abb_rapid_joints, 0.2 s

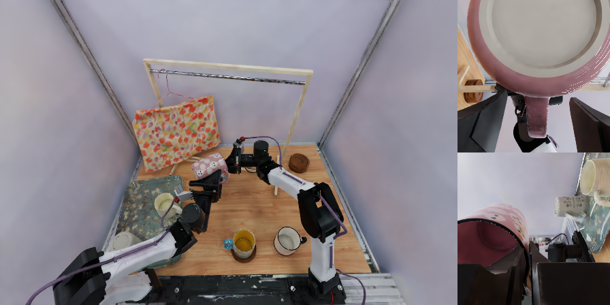R joints 24 118 86 25 -62 82, 393 51 264, 7 100 -5, 4 -6 -100, 6. L joints -51 75 36 45 -44 -84, 322 54 300, 99 -12 8, -8 0 100, 70. Camera -55 1 873, 66 1 -75, -1 -100 -3
T_ROB_R: MoveAbsJ [23.8,117.6,85.6,25.4,-62.0,81.7], vmax, fine, tool0;
T_ROB_R: g_MoveTo 6.2;
T_ROB_L: MoveAbsJ [-51.3,74.8,36.3,44.9,-44.2,-84.3], vmax, fine, tool0;
T_ROB_L: g_MoveTo 70.2;

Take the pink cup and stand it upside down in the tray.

T_ROB_R: g_MoveTo 0.0;
T_ROB_L: MoveAbsJ [-51.3,74.8,36.3,44.9,-44.2,-84.2], vmax, fine, tool0;
T_ROB_L: g_MoveTo 69.9;
